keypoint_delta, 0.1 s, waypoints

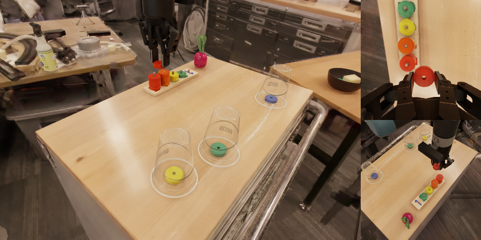R -48 227 565, 1 100 -1, 73 -1 -68, 33. Camera 349, 2 61 79, 100 -4 0

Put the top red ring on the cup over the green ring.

R560473399522499479473500524
